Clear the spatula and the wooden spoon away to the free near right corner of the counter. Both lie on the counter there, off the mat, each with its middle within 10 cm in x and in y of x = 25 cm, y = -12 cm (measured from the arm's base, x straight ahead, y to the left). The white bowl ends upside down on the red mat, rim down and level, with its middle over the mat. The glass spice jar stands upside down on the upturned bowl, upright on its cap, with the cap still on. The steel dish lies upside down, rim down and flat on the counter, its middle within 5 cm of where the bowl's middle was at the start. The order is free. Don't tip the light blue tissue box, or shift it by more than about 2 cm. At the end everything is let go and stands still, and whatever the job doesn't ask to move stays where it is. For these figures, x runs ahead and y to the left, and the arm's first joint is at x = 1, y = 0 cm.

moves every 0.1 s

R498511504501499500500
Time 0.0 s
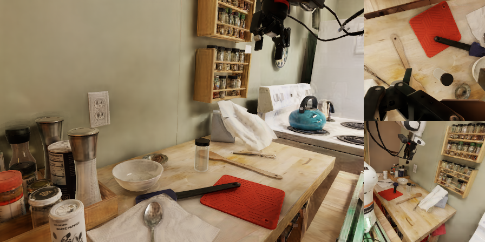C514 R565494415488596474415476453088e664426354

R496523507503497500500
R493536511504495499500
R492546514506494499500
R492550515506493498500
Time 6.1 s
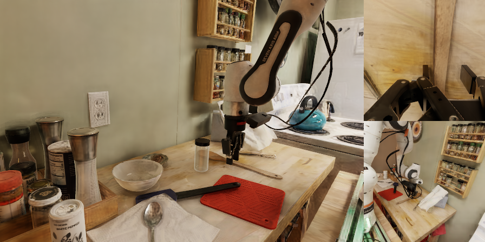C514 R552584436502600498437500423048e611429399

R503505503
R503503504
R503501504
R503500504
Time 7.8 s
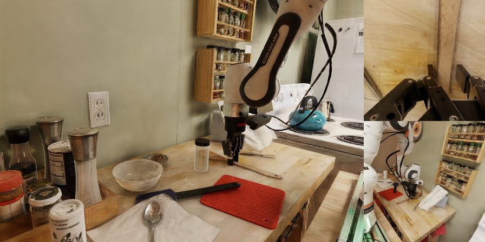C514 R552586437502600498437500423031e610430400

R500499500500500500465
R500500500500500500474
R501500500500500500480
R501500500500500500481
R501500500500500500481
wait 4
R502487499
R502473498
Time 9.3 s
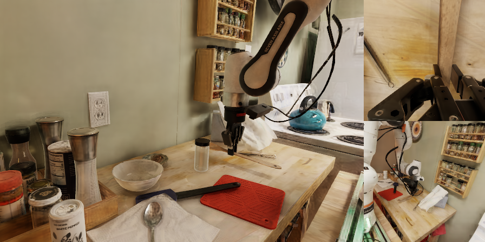C514 R551576439502600500436501423020e616426395

R507483489
R507491489497499499490
R505494490497499499490
R504494491497499499490
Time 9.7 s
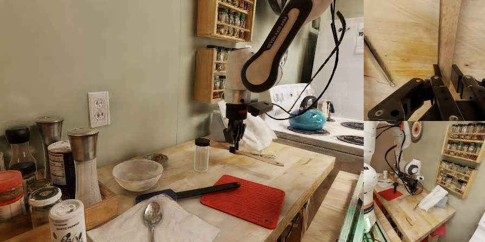C514 R552574438502600500436501423020e618425393

R503494493
R502494496
R502496499
R502498501
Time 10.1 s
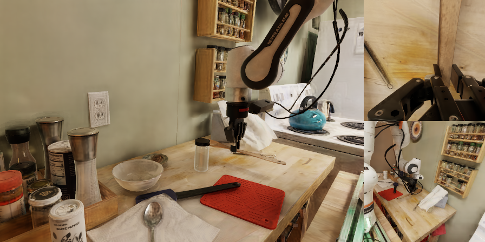C514 R553572436502600498437500423020e619424391

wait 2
R499502500
R498502500
R498502500
R498502500
R499502501
R499502501
R499502501
R499502501
R499502501
R499501501
R499501501
R498501501
R498501501
R498500501
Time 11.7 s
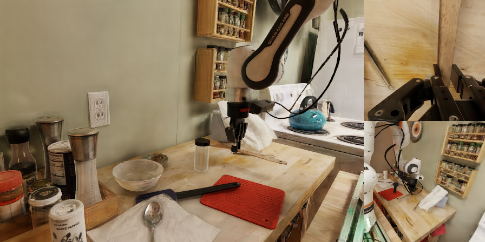C514 R553573436503600498437500423020e619424391

R498500501
R498500501
R498500501
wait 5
R506500502500496501490
R512499503500492501490
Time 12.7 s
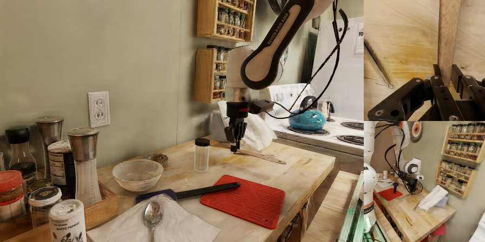C514 R553573436503600498437500422020e619424391

R523499505500484500490
R534498507500478500490
R541496508500474501490
R544493508501472501490
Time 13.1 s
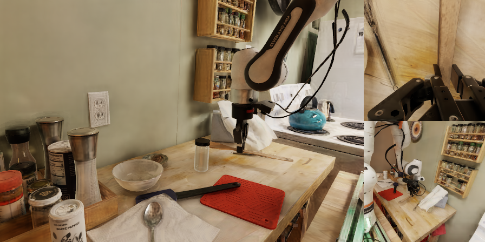C514 R560574439504600498454500411020e621424391

R545491506501472501490
R545490505501471502490
R545489505501471502490
R545489505501471502490
